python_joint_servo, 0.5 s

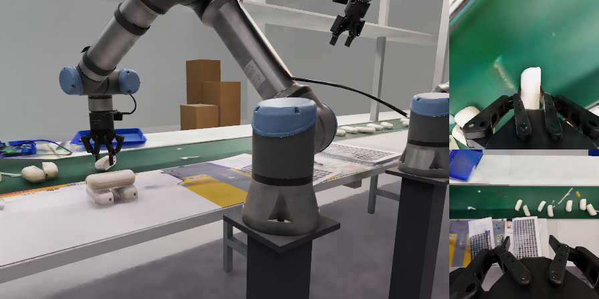R joints -71 -55 -113 -77 82 15, 376 -359 415, 45 0 -89, 2 -100 1, 87. L joints -67 -129 -87 -54 90 58, 680 456 14, 0 0 -100, -58 -82 0, 39. Camera -425 738 275, 80 -56 -20, -58 -82 0
right.servo_j([-1.243, -0.952, -1.966, -1.344, 1.427, 0.257])
right.gripper.move(0.087)
left.servo_j([-1.167, -2.246, -1.519, -0.944, 1.571, 1.007])
left.gripper.move(0.039)

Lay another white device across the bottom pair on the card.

right.gripper.move(0.088)
left.servo_j([-1.166, -2.220, -1.506, -0.983, 1.571, 1.008])
left.gripper.move(0.000)
